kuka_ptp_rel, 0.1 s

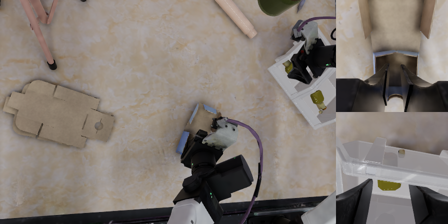R joints -9 135 116 -63 -15 -60, 477 -369 30, 18 24 -95, 78 -62 -1, 58. L joints -61 109 65 -14 -24 -32, 253 -39 22, 59 -22 -78, -37 -93 -1, 20. Camera 302 199 703, 5 -24 -97, -1 -97 24

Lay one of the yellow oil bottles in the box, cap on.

R: PTP_REL {A1 -0.02, A2 -0.02, A3 -0.01, A4 0.05, A5 0.00, A6 -0.02}
R: GRIP(58.4)
L: GRIP(19.7)
